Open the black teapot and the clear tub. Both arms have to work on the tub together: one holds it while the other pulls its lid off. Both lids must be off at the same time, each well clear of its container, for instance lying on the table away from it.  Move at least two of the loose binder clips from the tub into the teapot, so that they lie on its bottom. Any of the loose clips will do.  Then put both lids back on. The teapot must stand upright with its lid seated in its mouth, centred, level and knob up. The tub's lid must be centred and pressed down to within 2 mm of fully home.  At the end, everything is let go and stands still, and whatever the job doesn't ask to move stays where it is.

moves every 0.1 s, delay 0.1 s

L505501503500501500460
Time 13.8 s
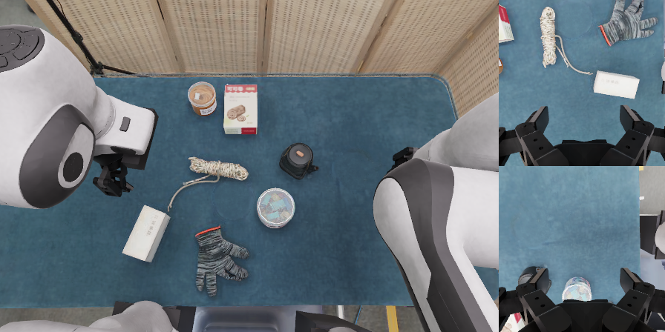C569 R565642286498600499488499401085e551557169 L441640303501600502486502401085e426557184

L510503506501502500460
L524509512501504500460
L538516516500507500467
L556525521499509500477
L568531525498511500486
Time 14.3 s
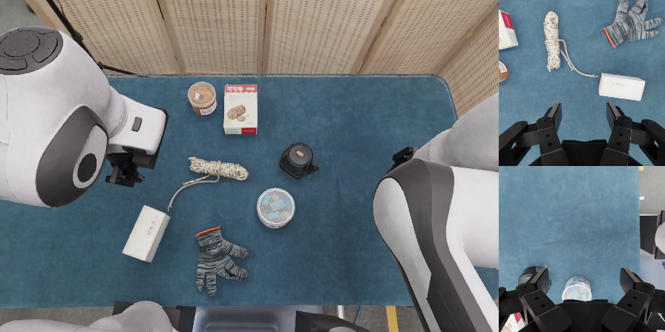C569 R565642286498600499488499401085e551557169 L446642306500600504481504402049e426555188

L576535528497512500495
L579537530497512499500
L580537532497512499500
L580538532497511499500
L580538533497511499500
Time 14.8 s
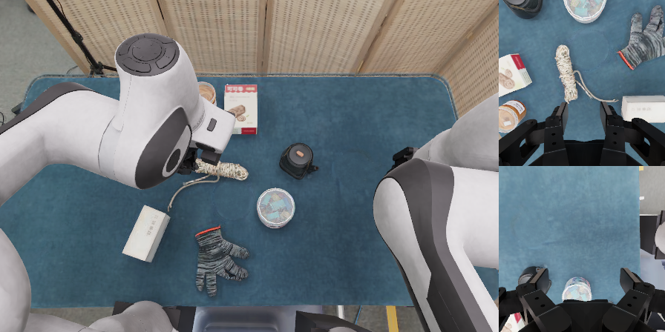C569 R565642286498600499488499401085e551557169 L472653314500600504465504407040e430550207

L581538533497511499500
L581538533497512500500
L580538534497512500500
L579539535497512501500
L579539536498512501500
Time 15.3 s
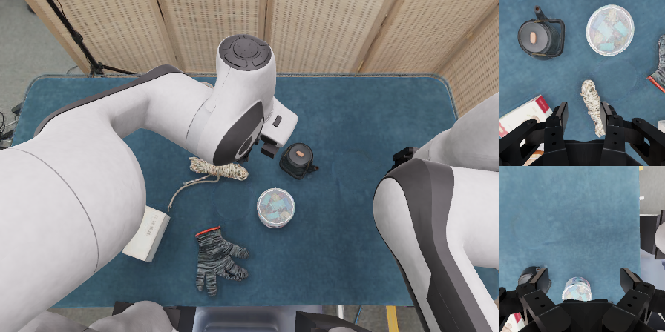C569 R565642286498600499488499401085e551557169 L500664324502600502450503414040e441550232

L575540534498512502500
L573540532498511502500
L561544528498508501500
L550547524498505501500
L534541518
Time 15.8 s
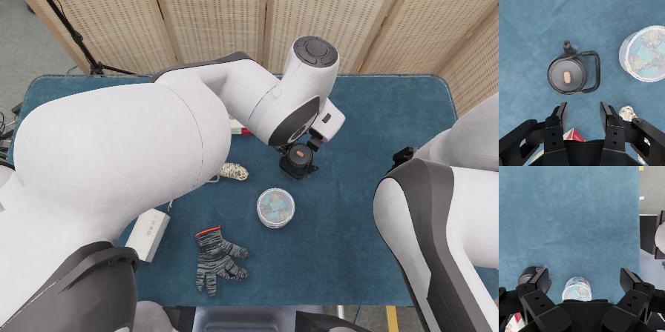C569 R565642286498600499488499401085e551557169 L525677333501600500437501422040e452559254

L524534515
L514521511
L508511508
L505505506
L503502504
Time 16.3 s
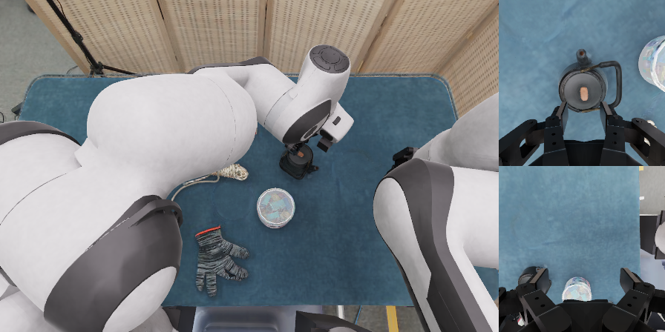C569 R565642286498600499488499401085e551557169 L532686336501600498436499423040e458566263

L503503503
L502503503
L502504502
L502504502
L501503501
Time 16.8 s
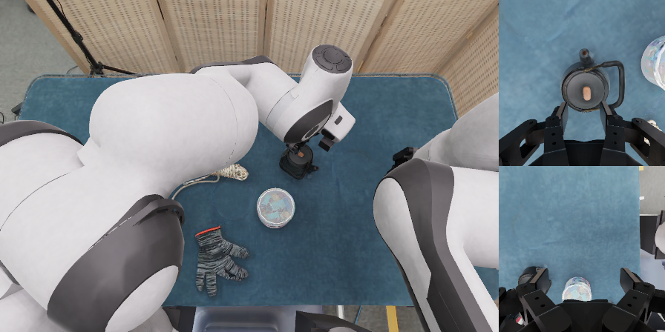C569 R565642286498600499488499401085e551557169 L532686336500600499436500423040e458566263

hold
hold
hold
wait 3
L501502495501498500494
L502504490501496500494
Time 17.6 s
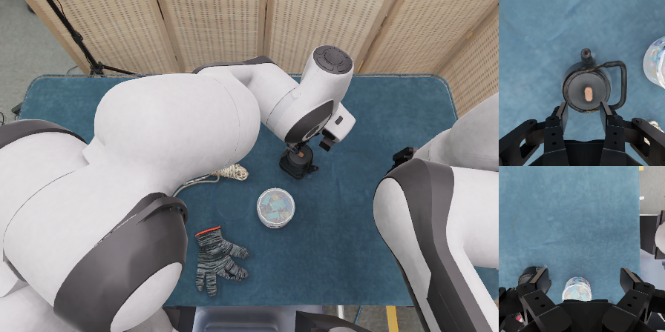C569 R565642286498600499488499401085e551557169 L533687337500600499437500423039e459567264

L502513489501496500500
L501521489500496500500
L498525491
L497526494
L496518497
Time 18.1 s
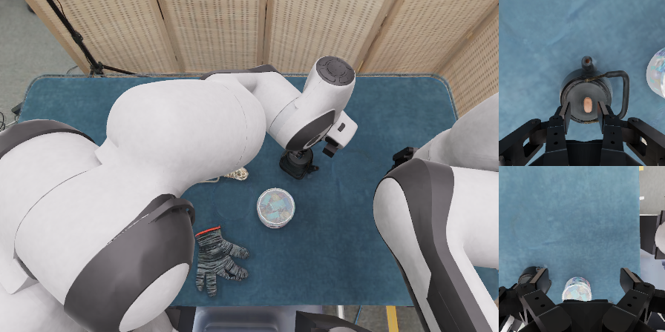C569 R565642286498600499488499401085e551557169 L534692335500600500440500420034e460568264

L496511497
L497504498
L497500497
L497500497500500500466
L497500497500500500466
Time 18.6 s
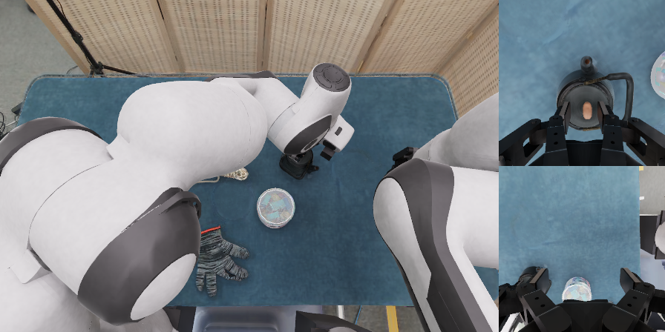C569 R565642286498600499488499401085e551557169 L534695335500600500440500420032e461569266

L497500497500500500469
L497500497500500500479
L498499498500500500488
L497499498500500500490
L497499498500500500490
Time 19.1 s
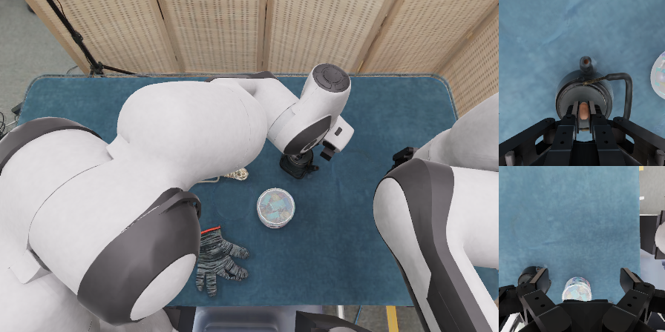C569 R565642286498600499488499401085e551557169 L534696334500600500440500420010e461569266

L498499498500500501490
L498499498
L498499499
hold
L498493499
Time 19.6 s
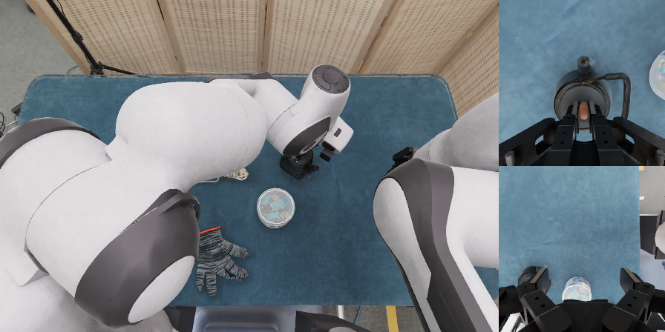C569 R565642286498600499488499401085e551557169 L533696334500600500440500420010e461569265

L497488498499500501490
L497476499
L498466499
L491466500
L484471500
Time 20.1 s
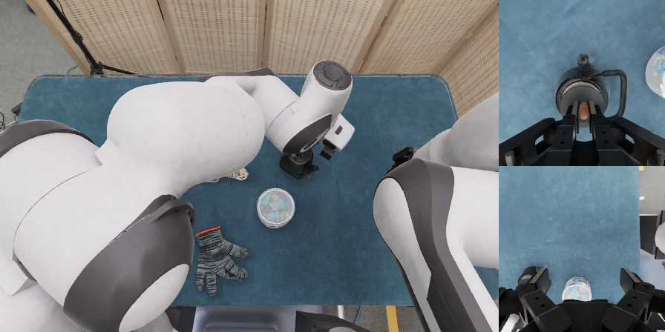C569 R565642286498600499488499401085e551557169 L533691334499600501440501420010e460567263

L469481504498502500490
L456490508498503499490
L438496512498504499490
L427498515498505498490
L421499516498505497490
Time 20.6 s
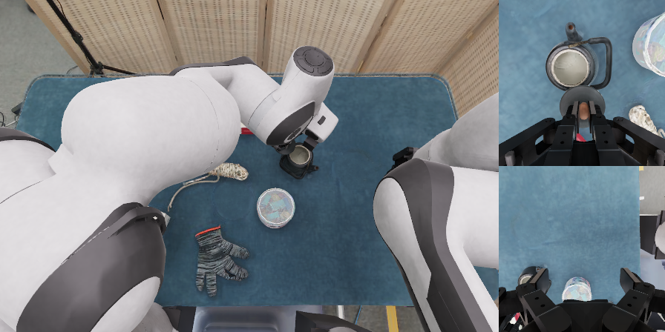C569 R565642286498600499488499401085e551557169 L519686338497600502439500421010e454562260

L420499516499506497490
L421498515499506496490
L423498515499506496490
L426498515500506496490
L428498516500506497490
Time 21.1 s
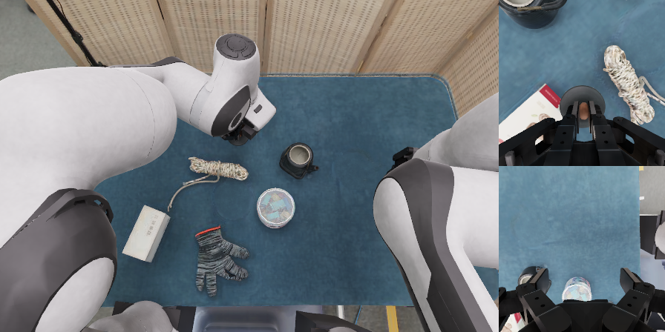C569 R565642286498600499488499401085e551557169 L486687345497600500435498424010e444559258

L440504513500506497490
L451511511500505497490
L470525508500504497490
L483538507500503496490
L495543507500503496490
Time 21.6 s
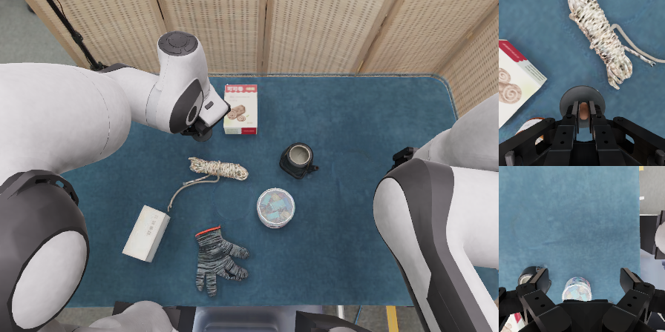C569 R565642286498600499488499401085e551557169 L463691349497600500433498426010e438558258

L501545508499503497490
L503539509499502497490
L504531510
L504522511
L503516513
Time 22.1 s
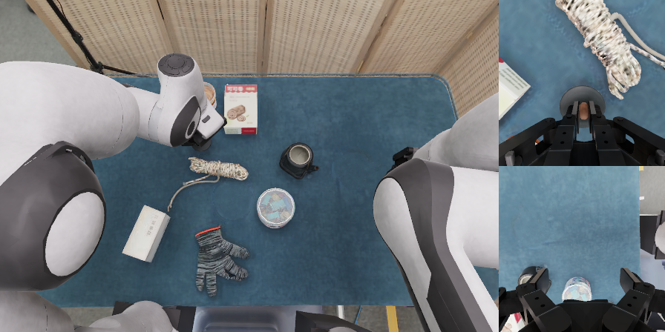C569 R565642286498600499488499401085e551557169 L461704347499600499432499427010e439562265

L503510513
L503507513
L503505513501502499524
L504505513501502499524
L504505513501502499523
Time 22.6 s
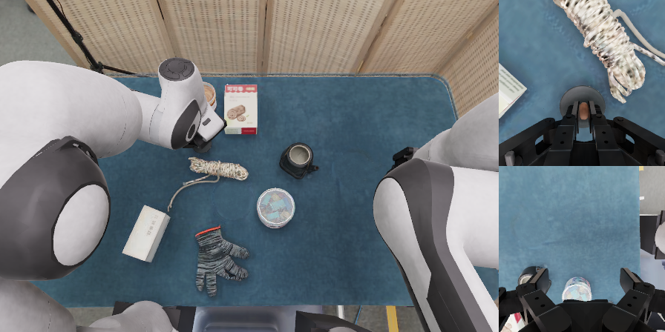C569 R565642286498600499488499401085e551557169 L461706347499600499432499426015e439564267

L503505513501502499515
L503505511500502499506
L502504509
L502503505
L501501502
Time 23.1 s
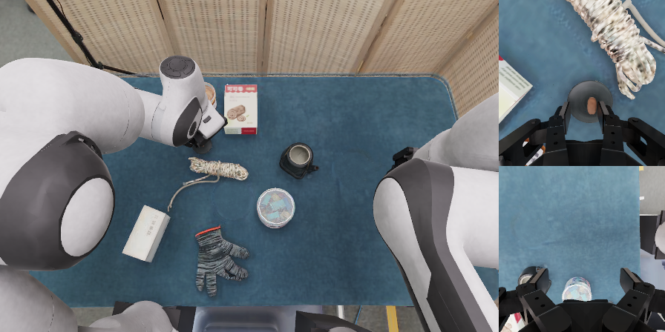C569 R565642286498600499488499401085e551557169 L462707350500600500431500428034e439565269

hold
L500498498
L500498498
L500498497
L500498497
L500498497
L500498497
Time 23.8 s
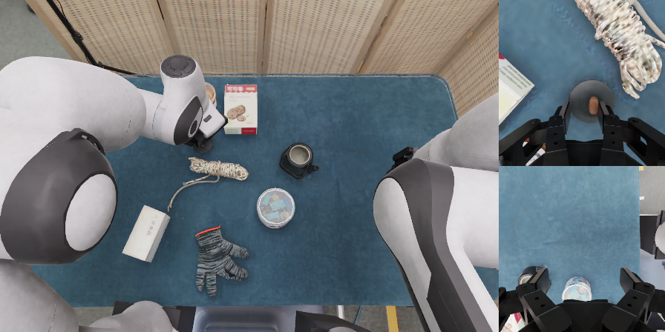C569 R565642286498600499488499401085e551557169 L462708351500600500431500428034e439566270

L500498497
L500498498
R499503500497502500460 L499492495
R498506501494504501460 L498487493498500501500
R495514504487510502460 L499471491
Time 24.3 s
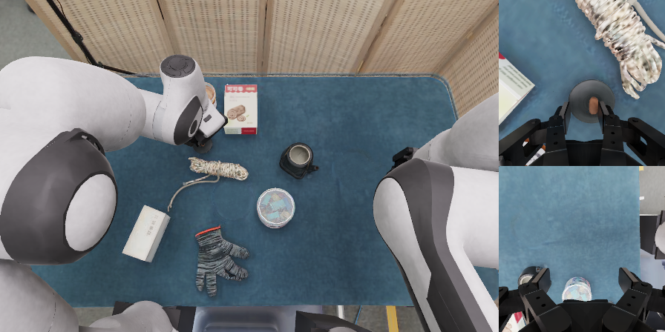C569 R565642286498600499488499401077e551556170 L462708351500600500431500428034e439565269

R493520508481515503460 L501457490
R489529514473521507460 L509447485499500500540
R487536520467525509469 L515444479499501499540
R486540525464528513479 L524456468495502496540
R486543528462529515488 L529471460492503493539
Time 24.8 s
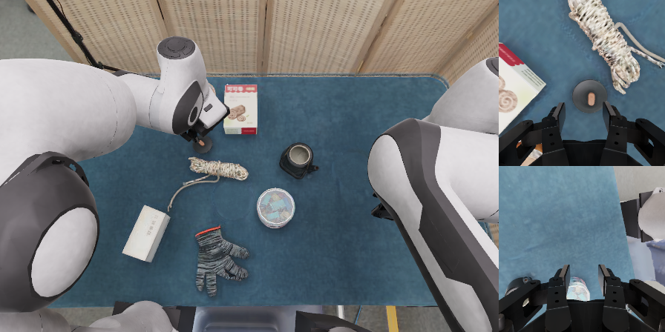C569 R561649287490597478469476408030e553551187 L465693349501600498431499428050e439560261

R486543530463530518500 L537486451488504488530
R487543530464530520500 L543495447485504486522
R487541530466530523500 L546500444483505484513
R487540530468530524500 L548501444482505484500
R487539530470529527500 L548499445482505484500
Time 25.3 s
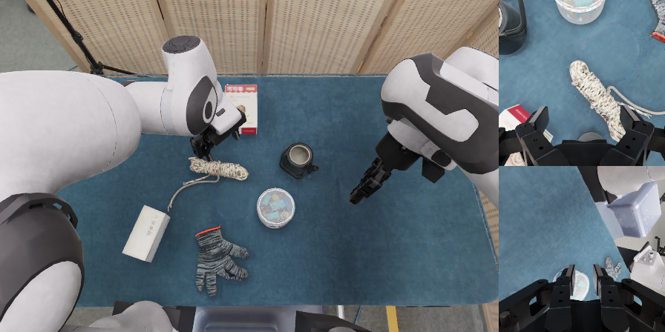C569 R555664294456576452452435441023e560552226 L482688331517596480427499432085e440556254

R487538530472529528500 L548498447482505484500
R487538530475528530500 L543500455484504486500
R488538530477528531500 L538503461486504487500
R486539525482524527500 L528516472490502491500
R484541520486520523500 L521527480494501494500
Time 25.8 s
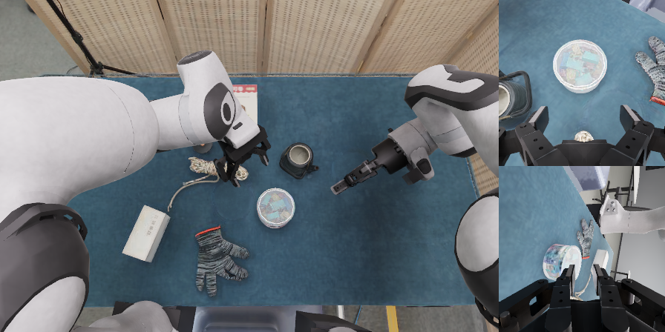C569 R550678303418540458466408480023e572566252 L501686313534585460423500437085e441557254

R477543510492512516500 L513531487496500498500
R470543503496506511500 L508531492
R471535500499502507500 L505524498
R476528501500501503500 L503517501
R486518502 L502511503
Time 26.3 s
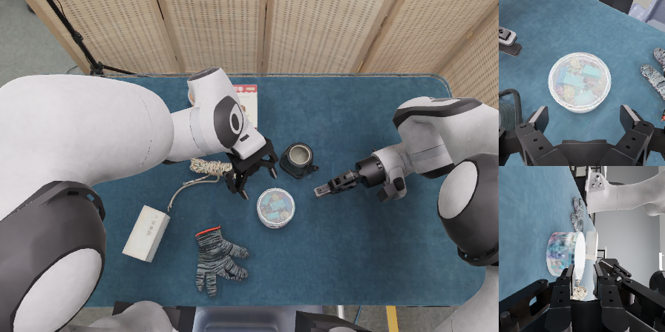C569 R542693304408521467480402494023e578579264 L505693307536581454422499438085e442559260

R493510503 L501508504
R497505504 L501507504
R499504504 L501507502
R499504504 L500506501
R499504503 L500504499
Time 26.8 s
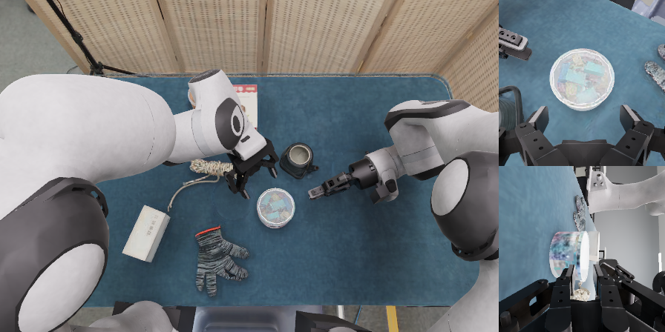C569 R539695304408521467480402494023e577581266 L506694308536582455422500437085e443560260

R499504502 L499502499
R499503501
R499503500
R499502500
hold
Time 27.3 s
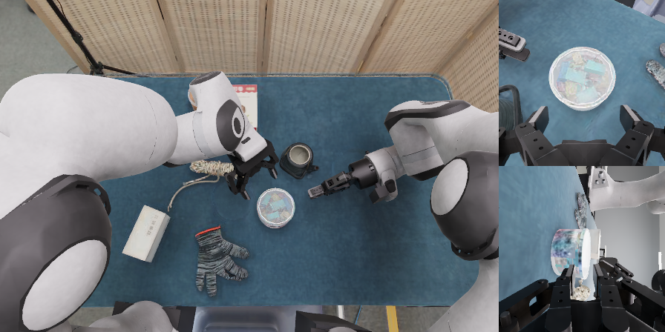C569 R539696304408521468480402493023e577581266 L506696308536582455422500437085e443560261

hold
hold
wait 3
L500504499
L500509499
L502524498500498500500
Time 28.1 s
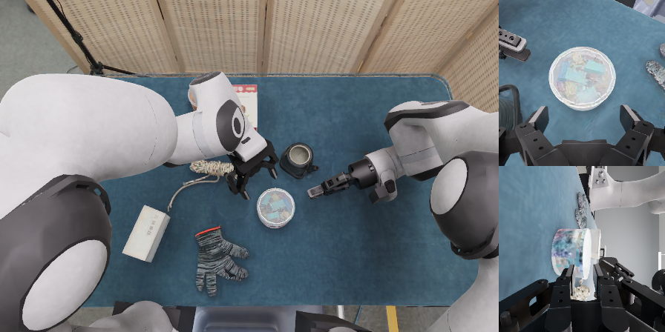C569 R539696305408521468480402493023e577581267 L506696308536582456423500437085e443561262

L504537497
R498501499500501500500 L506542495500497499500
R496502498 L509542494
R493505495500503500500 L512530492
R490507493500504500500 L514518492
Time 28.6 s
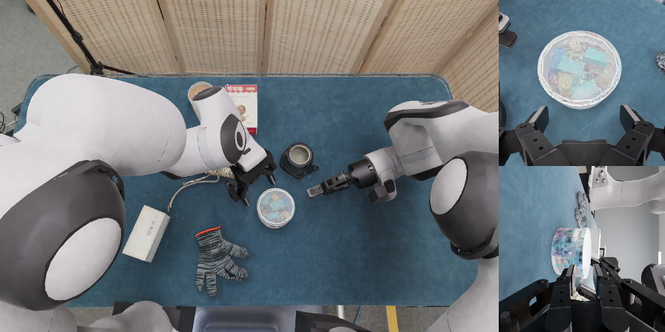C569 R539696305407521468480402493023e577581267 L506706306536583457425499434085e444564266

R488509490500505500500 L512508495
R488510488500505500500 L509503498
R489508488500504500500 L505501500
R490507488500504500500 L503502501
R493504491 L503502501
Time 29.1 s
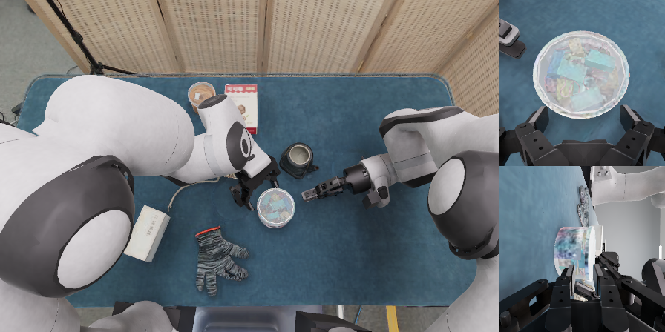C569 R535700303406521473480402494023e577581267 L509709304537583457425499434085e445565268

R495502493 L502502501
R497500494 L503502499
R498499495 L505502497
R498499495 L506502495
R499499496 L507501493
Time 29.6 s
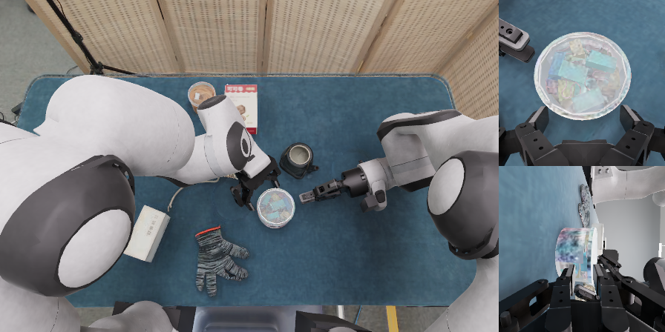C569 R534701302406520474480402495023e577581267 L509709304538582457425500434085e446566268

R499498497 L505501494
R500497498 L503501496
R500496500 L501501498
R501496500
R501497500
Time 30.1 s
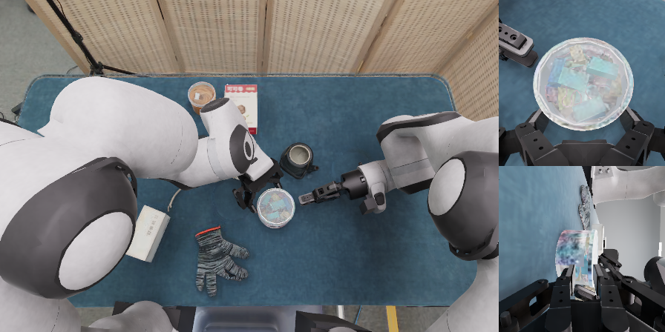C569 R534701301405521475480402495023e577581267 L511709302538582457425501434085e446566268

hold
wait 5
R497500500
R493500499
R489499497 L501500499
R485499497 L502500499
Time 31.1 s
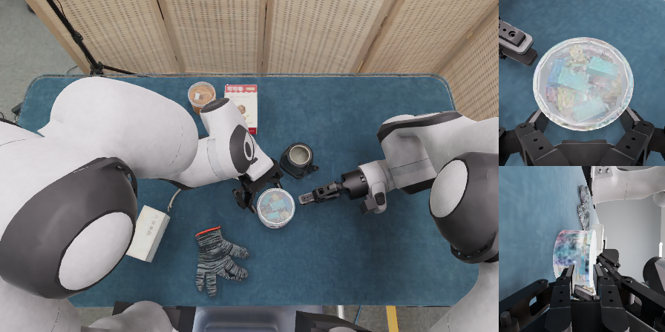C569 R533700301405521475480402495023e576580266 L511709302538582457425501434085e446566268

R485499497 L502500498499500500490
R486498497 L501500498499500500490
R490498498 L501500499499500500492
R494498499 L501501499499500500493
R497498500 L501501499499500500493
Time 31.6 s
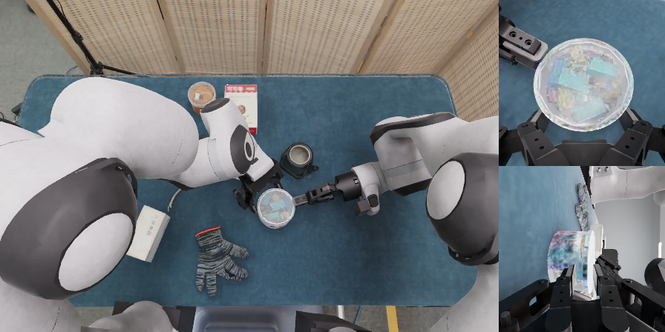C569 R529700300405520475480402495023e575579266 L511709302538582457424501434082e446566268

R498498500
R499499500500500500477
R499499500500500500477
R499500500500500500480
R498498500500500501489
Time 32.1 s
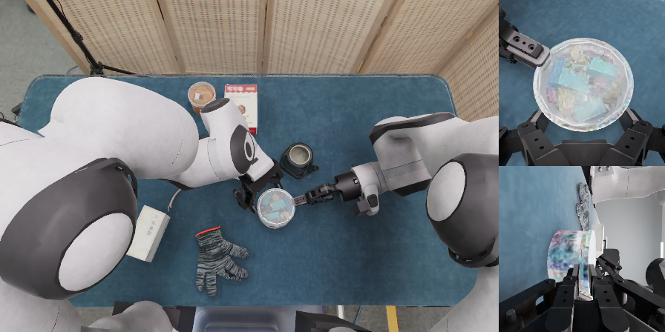C569 R529700300406521475479402495011e575579266 L511709302538582457424501434082e446566268

R498498500500500501490
R498498500500500501490
R498498500
R498498500
R498498500
R498498500
R498498500
R499498500
R499498500
R499498500
R499498500
R499498500 L501504499499500500486
R499498500 L500507499
R499498500500499500490 L500510500
R499498500500499499490 L500513500
R499498500501499497490 L500512500
R499498500501500496490 L500512500
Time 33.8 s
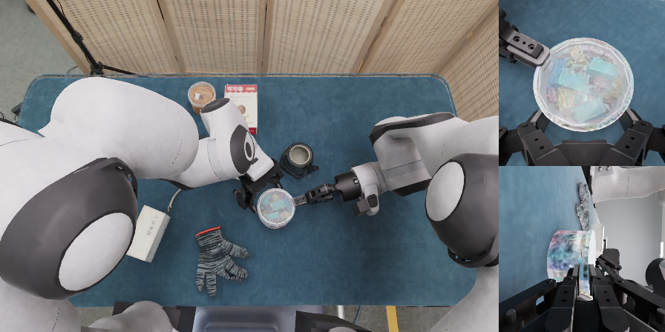C569 R529700300406522475479402495010e574578265 L511709302538582457425501434082e446566268

R498498500501500495490 L500512500
R498499499501500494490 L500512500
R499501499501500493490 L500512500
R499504499501500492490 L500512500
R500505499500501491490 L500512500
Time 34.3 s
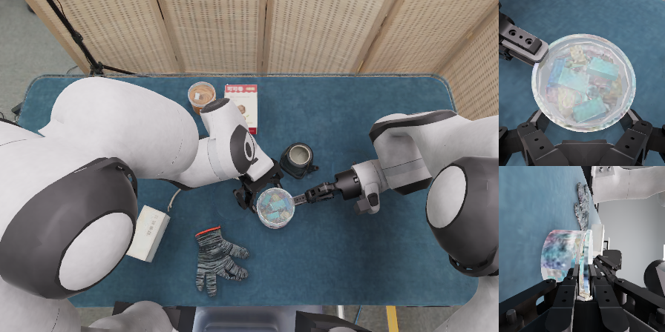C569 R528698300406524475477403492010e573576263 L511709302538582457425501434082e446566268

R500504499500501492490 L500512500
R499499499499501493490 L500512500
R499495499499501494490 L500512500
R497492499498501495490 L500512500
R497491498498501495490 L500512500
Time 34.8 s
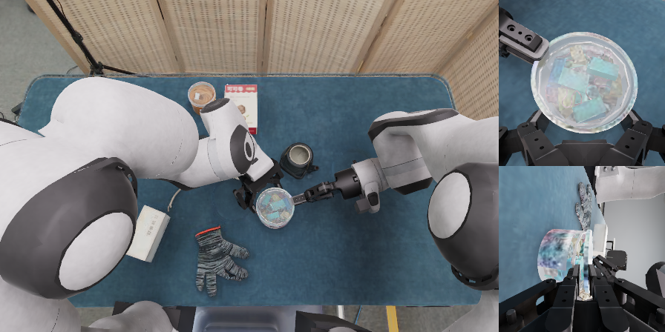C569 R527696300407528475473404490010e571572261 L511709302538582457425501434082e446566268

R498493498498501495490 L500512500
R498495497498501495490 L500512500
R499500497498501496490 L500512500
R500504497498501496490 L500512500
R501506498498501496490 L500512500
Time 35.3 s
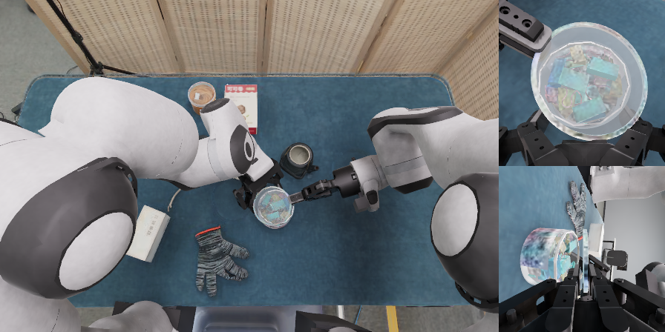C569 R525691299408529476473404490010e569569257 L511710302538582457425501434082e446566268

R501507498497501496490 L500512500
R501507498497501496490 L500512500
R501507498498500496491 L500512500
R501507499498500496491 L500512500
R501508499499500497491 L500512500
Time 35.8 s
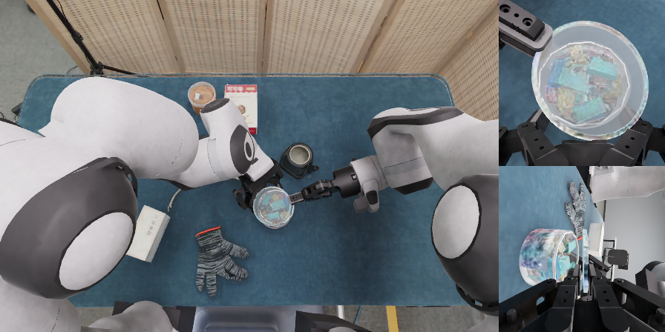C569 R525691299408530476472405491010e569568257 L511710302538582457425501434082e446566268

R502508499 L500512500
R502508499 L500512500
R502508499 L500512500
R502508499 L500512500
R502508499 L500512500
R501502498 L500512500
R500496498 L500512500
R503489498 L500512500
R506484499 L500512500
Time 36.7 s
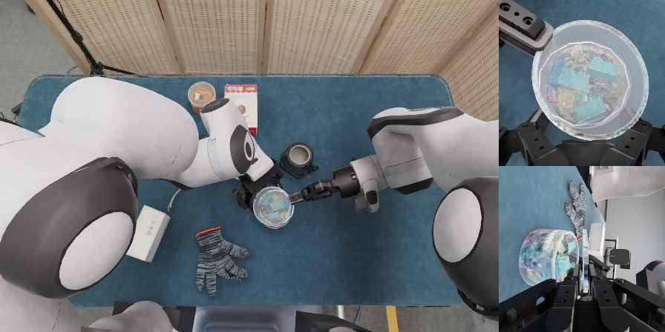C569 R525691299408531476470405492010e568567256 L511710302538582457425501434082e446566268

R521483504 L500512500
R536483509 L500512500
R560486516 L499509501
R582490522500499499490 L499507502
R597495526 L498504503
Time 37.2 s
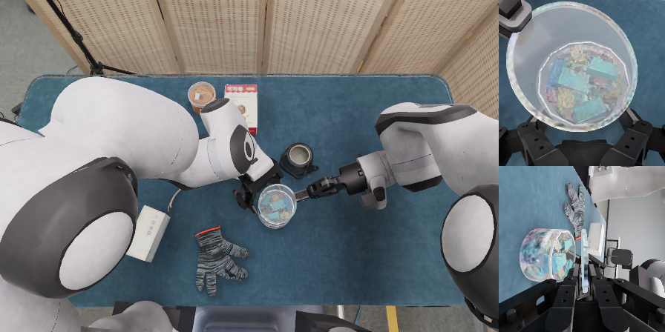C569 R531687301409533476468406491010e570566253 L511710302538582457425501434082e446566268

R603500528499499499490 L497502504
R595505525499498499490 L497502503500500500514
R585509522498498499490 L497502503
R565511516497497499490 L494498505499500500500
R550510512497496500490 L491494508
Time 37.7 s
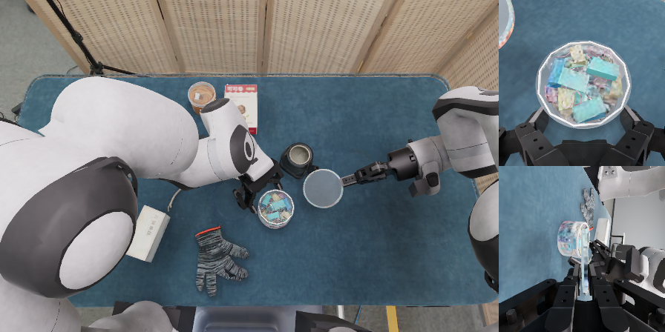C569 R560684310409536480465407490010e579570255 L511710302538582457425500434085e446566268

R535509506497496500490 L489481511
R526507502497496500490 L487468513
R521506499497497500490 L487458511500499501500
R520505497497497500490 L487450509502497503500
R519504497497497500490 L490456505507489509460
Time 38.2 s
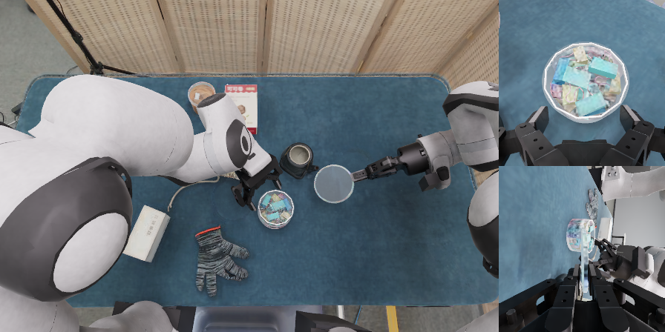C569 R565685313409536479465407490010e582574258 L510706304539581456425500433085e445564266

R519504497498497500490 L491465501512482513460
R518504499 L493474492516474520460
R514503500 L495479486519468524463
R508501501 L495481483518467526473
R503500501 L493481486515474521482
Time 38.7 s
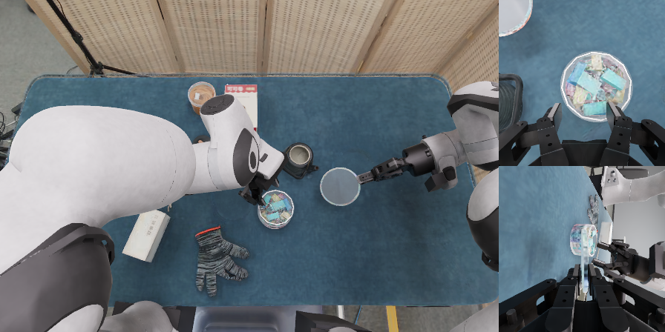C569 R570687311410536476465407491010e583576259 L511698304532592476446497416049e446557253

R499499501 L492481490512476520491
R497498500 L490483496511480516500
R497498500 L490485497509478518500
R497499500 L490486498508480516500
R497499499 L492486495507477519500
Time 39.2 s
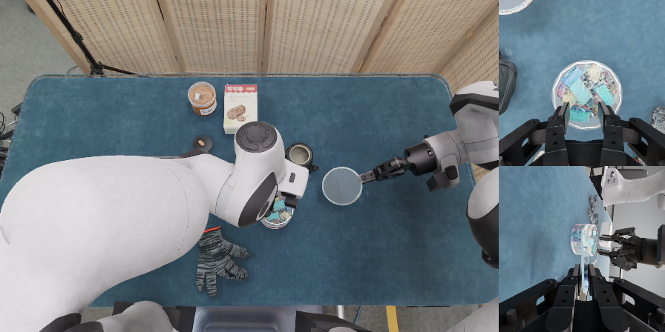C569 R571687312410536476465407491010e584577260 L512695299512599493472497404036e448553242

R497499499 L491486496505480517500
R498499499 L492484495504475523500
L494481496503470527500
L497480498502468529500
L503481500502469527500
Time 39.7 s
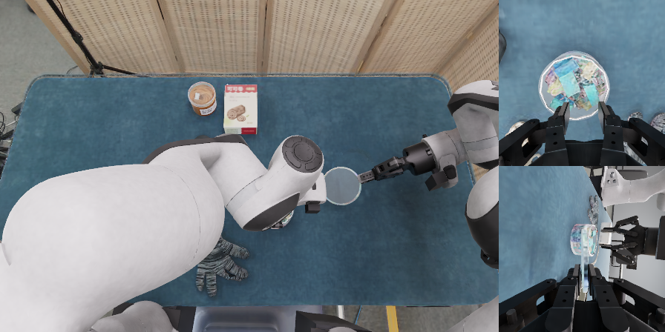C569 R570687312410536475466407491010e584577260 L511693293488599495503496400036e450553241

L506491502501476520500
L506501503501482515500
L503509504501489510500
L501513504501493507500
L498508507501497505500
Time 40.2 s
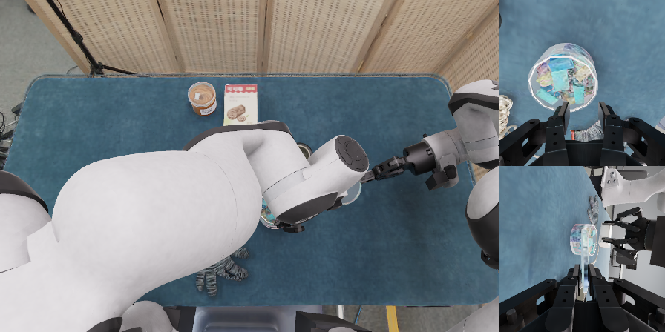C569 R570686312410536475466407491010e584577260 L515693289471595489529497404036e455556246

L497501510502498504500
L496496512503499503500
L496493513504500503500
R501502501 L496492513504500503500
L496492512503500503500
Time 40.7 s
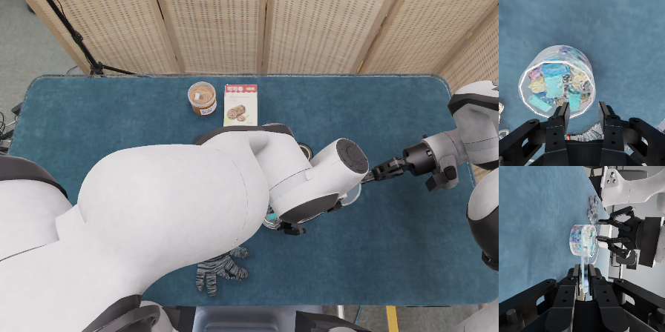C569 R570686311410536476466407491010e584576260 L515696288470594487531497405036e457558249

L496493510502500502500
L497494506
L497496503
L498498500
L499499499
